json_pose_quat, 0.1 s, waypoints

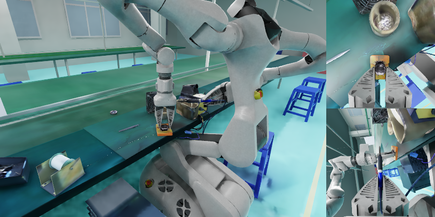R 94 42 160, 28 95 -16, -24 -9 -97, 14. L 228 182 33, -1 0 -100, -64 -77 1, 39. Camera -287 745 462, 62 -67 -40, -73 -69 1
{"right": {"position": [0.094, 0.042, 0.160], "rotation": [0.647, -0.739, 0.185, -0.028], "gripper": 0.014}, "left": {"position": [0.228, 0.182, 0.033], "rotation": [0.002, 0.941, -0.338, -0.005], "gripper": 0.039}}

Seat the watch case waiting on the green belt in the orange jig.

{"right": {"rotation": [0.648, -0.738, 0.185, -0.028], "gripper": 0.000}, "left": {"position": [0.230, 0.182, 0.032], "rotation": [0.000, 0.941, -0.339, -0.002], "gripper": 0.034}}
